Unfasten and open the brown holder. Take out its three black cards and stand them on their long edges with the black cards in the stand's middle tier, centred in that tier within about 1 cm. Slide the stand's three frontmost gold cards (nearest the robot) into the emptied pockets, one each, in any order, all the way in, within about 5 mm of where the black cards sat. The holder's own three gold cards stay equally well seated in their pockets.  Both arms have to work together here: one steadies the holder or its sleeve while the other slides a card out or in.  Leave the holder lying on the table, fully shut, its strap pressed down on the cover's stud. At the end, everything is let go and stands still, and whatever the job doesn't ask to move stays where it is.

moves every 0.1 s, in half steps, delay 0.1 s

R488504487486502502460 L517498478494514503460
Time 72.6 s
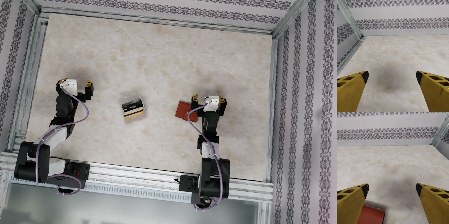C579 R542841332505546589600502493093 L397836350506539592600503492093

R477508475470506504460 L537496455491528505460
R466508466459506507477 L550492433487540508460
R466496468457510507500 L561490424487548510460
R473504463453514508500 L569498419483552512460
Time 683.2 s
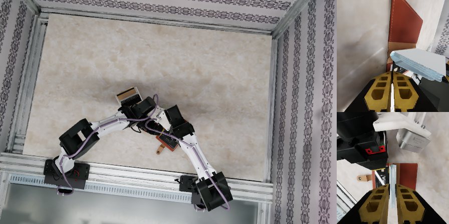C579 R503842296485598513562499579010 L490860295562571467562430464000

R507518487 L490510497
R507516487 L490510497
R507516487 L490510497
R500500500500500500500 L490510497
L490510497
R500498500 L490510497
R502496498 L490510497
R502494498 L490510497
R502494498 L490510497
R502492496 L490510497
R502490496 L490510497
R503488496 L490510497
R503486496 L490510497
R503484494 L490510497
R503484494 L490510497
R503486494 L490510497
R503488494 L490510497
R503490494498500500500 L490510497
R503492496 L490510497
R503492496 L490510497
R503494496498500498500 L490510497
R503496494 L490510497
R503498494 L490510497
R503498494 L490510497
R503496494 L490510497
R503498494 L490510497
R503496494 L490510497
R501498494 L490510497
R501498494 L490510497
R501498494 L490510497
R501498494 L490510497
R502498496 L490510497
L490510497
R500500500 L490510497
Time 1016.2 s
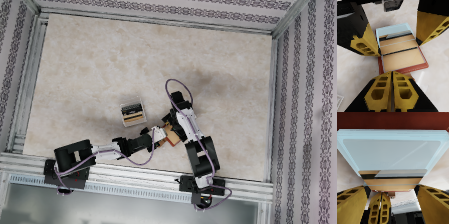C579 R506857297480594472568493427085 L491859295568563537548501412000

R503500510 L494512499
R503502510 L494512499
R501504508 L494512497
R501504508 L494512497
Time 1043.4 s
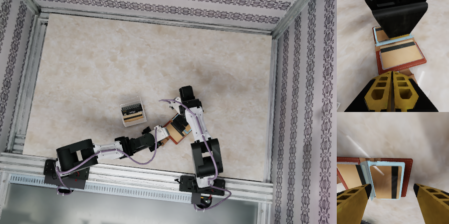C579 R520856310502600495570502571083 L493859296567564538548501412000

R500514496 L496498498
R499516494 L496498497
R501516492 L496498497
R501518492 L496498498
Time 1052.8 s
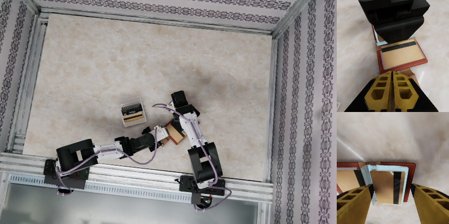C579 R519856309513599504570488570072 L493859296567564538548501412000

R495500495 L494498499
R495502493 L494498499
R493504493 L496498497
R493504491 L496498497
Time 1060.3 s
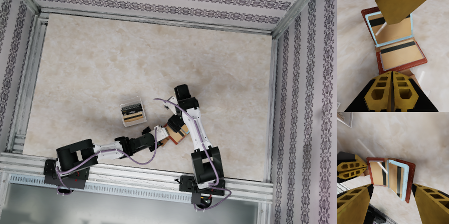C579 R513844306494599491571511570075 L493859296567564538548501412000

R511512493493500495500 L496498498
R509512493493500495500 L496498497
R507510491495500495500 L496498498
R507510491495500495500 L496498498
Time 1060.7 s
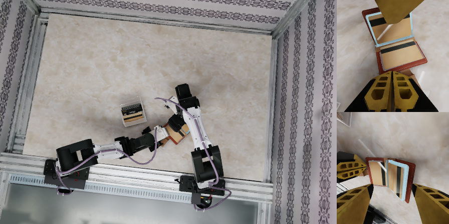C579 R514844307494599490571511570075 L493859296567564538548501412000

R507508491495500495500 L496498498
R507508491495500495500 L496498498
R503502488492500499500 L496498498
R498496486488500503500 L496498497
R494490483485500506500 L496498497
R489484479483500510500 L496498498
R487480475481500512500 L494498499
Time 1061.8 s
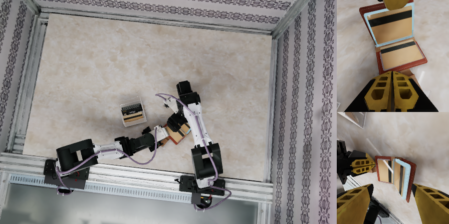C579 R512841305487597481569523569075 L493859296567564538548501412000

R501500490 L496498498
R501500492 L496498498
R501502492 L496498498
R501502492 L496498497
R501502492 L496498497
R501502492496502500495 L496498498
R501500492496502500495 L494498499
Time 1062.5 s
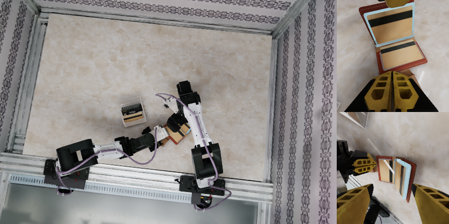C579 R511841305486597480569524569074 L493859296567564538548501412000

R501502490496500500495 L494498499
R501502490496500500495 L496498498
R501502490496500500495 L496498497
R501502490496500500495 L496498497
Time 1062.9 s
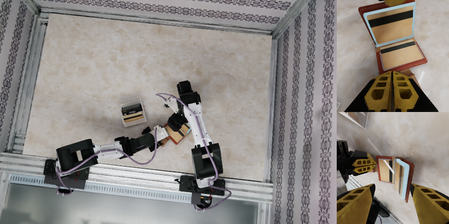C579 R512841305486597480569524569067 L493859296567564538548501412000

R501502490496500500495 L496498498
R501502490494500501495 L494498499
R501502490494500501495 L496498498
R501502490496502500495 L496498497
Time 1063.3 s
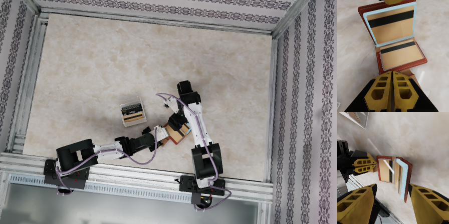C579 R511840305486597480568524569060 L493859296567564538548501412000

R501504492496502498495 L496498498
R503506492496502498495 L496498498
R503506494496502498495 L496498498
R503506494498502498495 L496498497
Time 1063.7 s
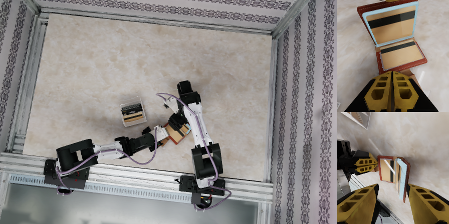C579 R511840304485597479568525569053 L493859296567564538548501412000

R505506493498502496495 L496498498
R505508495498500496495 L496498498
R505508495498500496495 L496498498
R508508497500500496495 L496498497
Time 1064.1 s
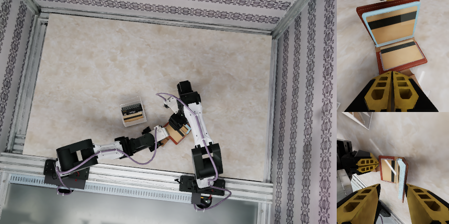C579 R511840304484596478568526568046 L493859296567564538548501412000

R508508497499500494495 L496498497
R510508499499500494500 L496498498
R510510501501500492500 L494498499
R510508501501500492500 L494498499
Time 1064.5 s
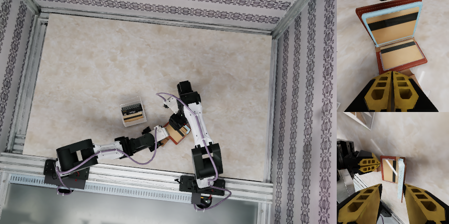C579 R510840303483596478568528568041 L493859296567564538548501412000

R510508501501500492500 L496498498
R510508501501500494500 L496498498
R510508501501500494500 L496498498
R510508501501500494500 L496498498
R508508501 L496498498
R508508501 L496498498
R508508501 L496498498
R508508501 L496498498
R508508501 L496498498
R508508501 L496498497
R506500499500500496500 L496498498
R504494500498500498500 L496498498
R502488498 L496498498
R502482498496500500500 L496498498
R502482498 L496498498
R502484498 L496498498
R504484498 L496498498
R504484498 L496498498
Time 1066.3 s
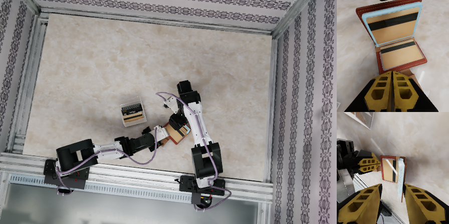C579 R510840303483596477568528568041 L493859296567564538548501412000

R503484496 L496498498
R502484498 L496498498
R502486500 L496498498
R501486508 L496498498
R499490512506500501500 L496498498
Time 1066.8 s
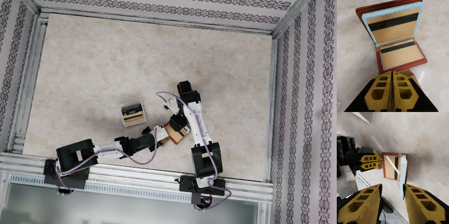C579 R511839301484595473568530567041 L493859296567564538548501412000

R497492512506500501500 L496498498
R497494510 L496498498
R499496508 L496498498
R499498506 L496498498
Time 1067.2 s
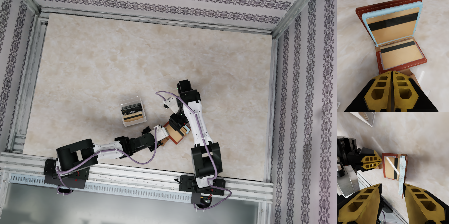C579 R511838302484595474568530567041 L493859296567564538548501412000

L496498498
L496498498
L496498498
L496498498
L496498498
L496498498
R508500515498500504495 L496498498
R516500528495500509495 L496498498
R520504536489500511490 L496498498
R524510529482500514490 L496498498
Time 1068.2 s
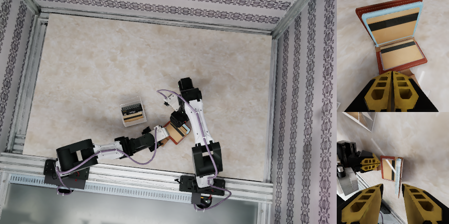C579 R512837307483596477567529568035 L493859296567564538548501412000

R516518514478498515490 L496498498
R507518505478498517490 L496498498
R502516496480498517490 L496498498
R495518489484500514490 L496498498
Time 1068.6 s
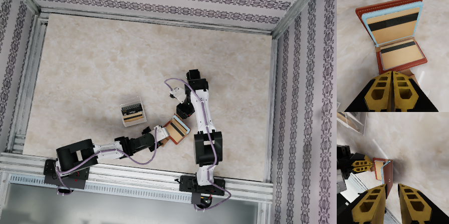C579 R516839314479594473566534567019 L493859296567564538548501412000

R492518481485500510492 L496498498
R489520479487500510493 L496498498
R489524479487500508495 L496498498
R487530479487502508495 L496498498
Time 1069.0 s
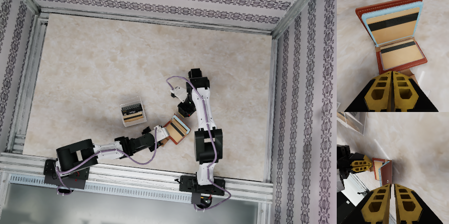C579 R517840314478593471565536567004 L493859296567564538548501412000

R487536477487502508500 L496498498
R487534479489502507500 L496498498
R488528485491502507500 L496498498
R489524489493502507500 L496498498
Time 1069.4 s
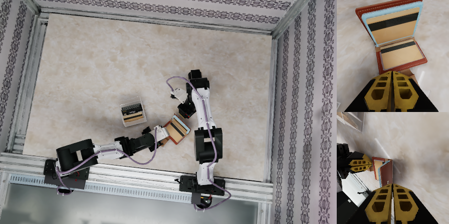C579 R517842313477592469565538566000 L493859296567564538548501412000

R489522489491502507505 L496498498
R490522487491502507500 L496498498
R490520487491502507500 L496498498
R490516487493502505500 L496498498
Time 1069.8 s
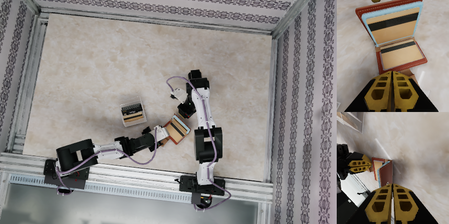C579 R516843312477592468565539565000 L493859296567564538548501412000

R493510493 L496498498
R496504498 L496498498
L496498498
L496498498
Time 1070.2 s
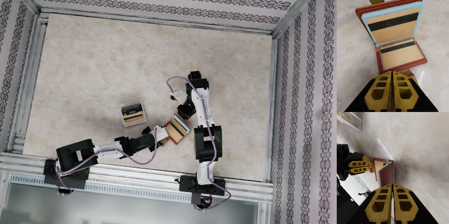C579 R515845312474591467564542564000 L493859296567564538548501412000

L496498498
R497500494 L496498498
R493500491 L496498498
R491498489 L496498498
R489496489 L496498498
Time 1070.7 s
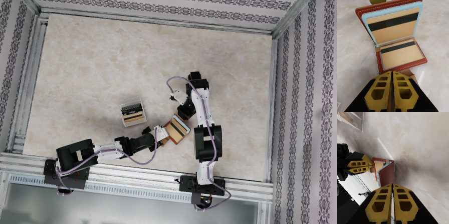C579 R515846311474590466564543564000 L493859296567564538548501412000

R485492490 L496498498
R483488490 L496498498
R483482492 L496498498
R483478492506502499500 L496498498
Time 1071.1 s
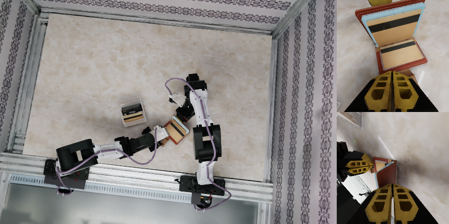C579 R514848309475590463564544563000 L493859296567564538548501412000

R483476492508502501500 L496498498
R483474492508502501500 L496498498
R488472497508502501500 L496498498
R490472503510502501500 L496498498
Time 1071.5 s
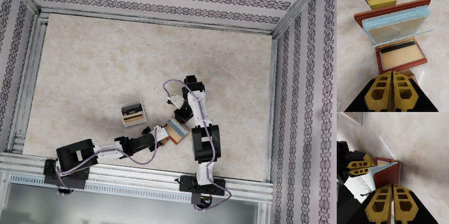C579 R512848307475589462564545562000 L493859296567564538548501412000

R495472505510502499500 L496498498
R494472503510502499500 L496498498
R494472503510502499500 L496498498
R494472503508502499500 L496498498
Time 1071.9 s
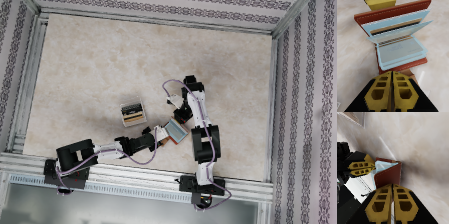C579 R512848307474589463564544562000 L493859296567564538548501412000

R496478502508500499500 L496498498
R500488502 L496498498
R502496500 L496498498
L496498498
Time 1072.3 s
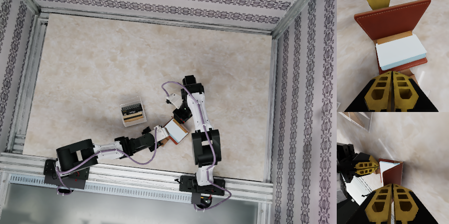C579 R511845307474591467564542564000 L493859296567564538548501412000

L496498498
R497500494 L496498498
R495500491 L496498498
R493500489 L496498498
R492500487 L496498498
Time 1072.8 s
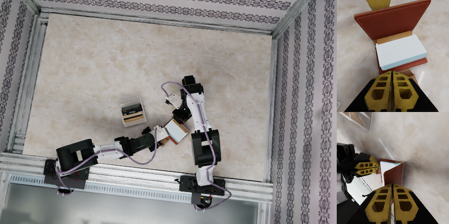C579 R510845306474591466564542564000 L493859296567564538548501412000

R492500487 L496498498
R493502489 L496498498
R493504489 L496498498
R491506491 L496498498
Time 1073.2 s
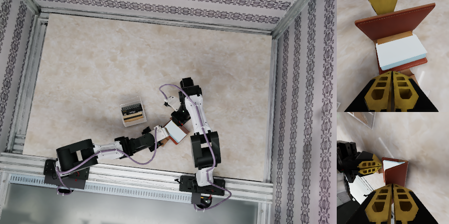C579 R509844304475590465565542564000 L493859296567564538548501412000

R491506491 L496498498
R489508493 L496498498
R489508491 L496498498
R491508493 L496498498
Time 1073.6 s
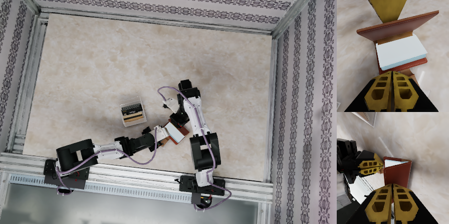C579 R508845302476591465565542564000 L493859296567564538548501412000

R494504497 L496498498
R494502503 L496498498
R495502505 L496498498
R497502504 L496498498
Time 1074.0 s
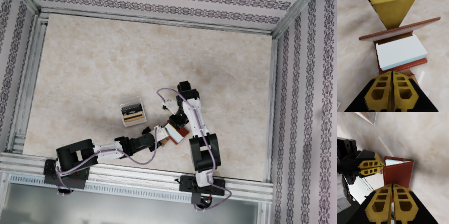C579 R507846301476591465565542564000 L493859296567564538548501412000

R496502502 L496498498
R496502502 L496498498
L496498498
L496498498
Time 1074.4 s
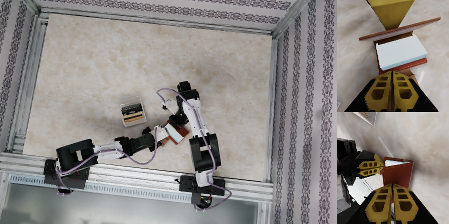C579 R507846301475591466565541564000 L493859296567564538548501412000

L496498498
L496498498
L496498498
L496498498
L496488498498500500536
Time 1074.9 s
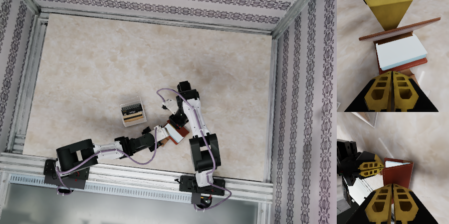C579 R507846301475591466565542564000 L493859296567564538548501412000

L494478497498500500536
L495468489497496504521
L498458480493494505500
L497446472491484509500
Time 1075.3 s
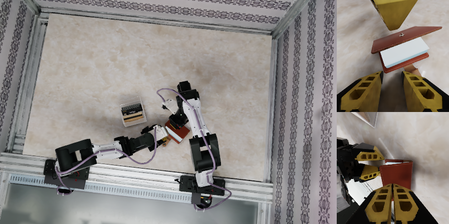C579 R507846301475591467565542564000 L491859296565566538549502413036

L504436463489478509500
L508436463489474507500
L510436469492472503500
L514436480494474497500
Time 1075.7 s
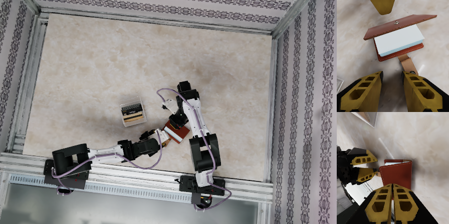C579 R507846301475591467565542564000 L488859290552577538555504417036

L519436490499480490500
L523436493499482488500
L527436493500482486500
L529436488500482486500
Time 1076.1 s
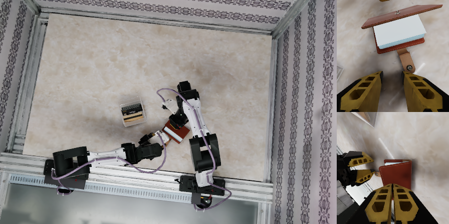C579 R507846301475591467565542564000 L486859287543581539562505421036

L533438488500482486500
L537438491500484484500
L540438499502488482500
L545440507505490477500
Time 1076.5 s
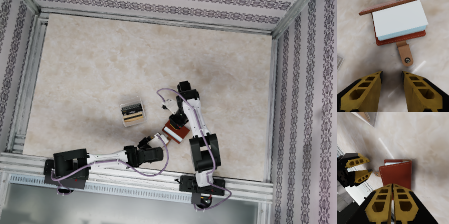C579 R507846301475591467565542564000 L484859283536585539565507424036

L547438508507492475500
L550438510507492475500
L552438510507494475500
L550442510507494475500
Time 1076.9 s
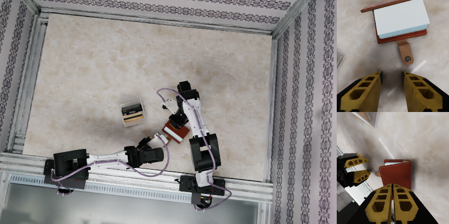C579 R507846301475591467565542564000 L484858283535585539567507426036

L539452507506496479500
L527466505504498483500
L521472504502500486500
L519474504503500488500
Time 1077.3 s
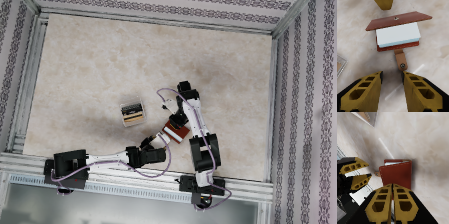C579 R507846301475591467565542564000 L487855284539582542569505427036

L514478502501500490500
L508482501501500492500
L504488500
L502494500
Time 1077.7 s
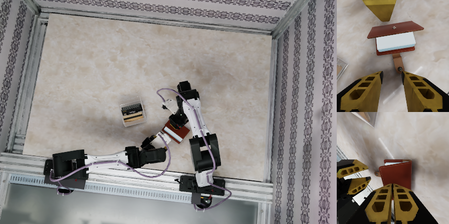C579 R507846301475591467565542564000 L489852284543580543569502428036

L498502498
L496506498
L496506498
L496506498
L496506498
L496506498
L496506498
L496506498
L496506498
L496506500
L496506500
R500504496 L496506500
R499508492 L496506500
R497510492 L496506500
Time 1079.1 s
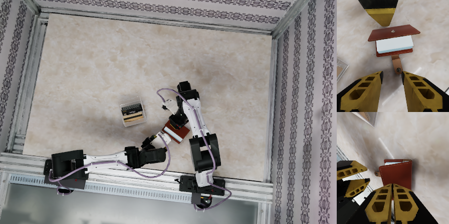C579 R507846301475591466565542564000 L490851284544579543569501428036

R496510497 L496506500
R494510503504502503500 L496506500
R497508506506502503500 L496506500
R497510508505502505500 L496506500
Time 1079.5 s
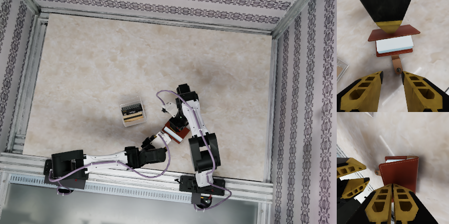C579 R507848298476590463564543563000 L490851284544579543569501428036

R497512508503502508500 L496506500
R497510508503502508500 L496506500
R497512508501502510500 L496504500
R497516508499502510500 L498504500
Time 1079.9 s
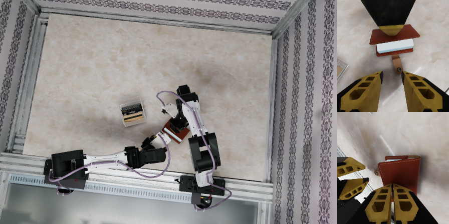C579 R507849297475589462564545562000 L490851284544579543569501428036

R499518510499500510500
R501522510499500508500
R503524510499500506500
R503528508497500506500
